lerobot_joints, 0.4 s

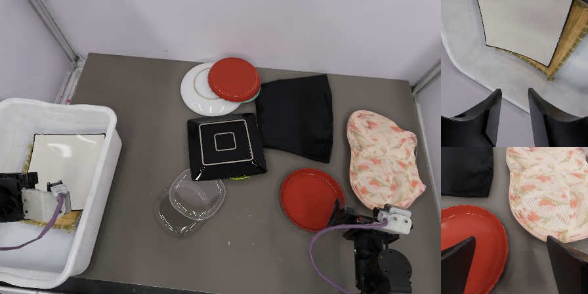R joints 2 77 2 65 10 3, 312 -319 80, 97 -13 -20, -13 -99 -2, 89. L joints 26 61 64 -63 11 106, 240 427 222, 51 6 -86, -85 -12 -52, 35. Camera 124 4 770, 41 4 -91, 10 -99 1
{"right_j1.pos": 1.5, "right_j2.pos": 76.9, "right_j3.pos": 1.6, "right_j4.pos": 65.2, "right_j5.pos": 9.7, "right_j6.pos": 2.6, "right_grip.pos": 100, "left_j1.pos": 25.9, "left_j2.pos": 61.3, "left_j3.pos": 64.5, "left_j4.pos": -63.1, "left_j5.pos": 10.8, "left_j6.pos": 105.6, "left_grip.pos": 40}

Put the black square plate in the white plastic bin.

{"right_j1.pos": 1.5, "right_j2.pos": 76.9, "right_j3.pos": 1.6, "right_j4.pos": 65.2, "right_j5.pos": 9.7, "right_j6.pos": 2.6, "right_grip.pos": 100, "left_j1.pos": 6.1, "left_j2.pos": 62.1, "left_j3.pos": 62.7, "left_j4.pos": -57.6, "left_j5.pos": -1.4, "left_j6.pos": 87.6, "left_grip.pos": 40}
